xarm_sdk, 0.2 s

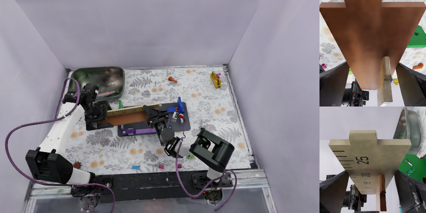R 325 14 190, 95 30 8, 8 1 -100, 80. L 292 202 180, 10 -11 -99, 99 13 8, 80. Camera -81 -27 966, 48 -3 -88, -4 -100 1
right.set_servo_cartesian([325.2, 14.2, 189.7, -85.3, -0.6, -72.8])
right.set_gripper_position(724)
left.set_servo_cartesian([292.4, 201.7, 180.2, 175.2, 6.7, 96.7])
left.set_gripper_position(721)

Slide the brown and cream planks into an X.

right.set_servo_cartesian([322.6, 23.8, 189.4, -85.3, -0.5, -71.7])
right.set_gripper_position(355)
left.set_servo_cartesian([294.5, 198.1, 182.1, 174.7, 7.4, 96.5])
left.set_gripper_position(352)
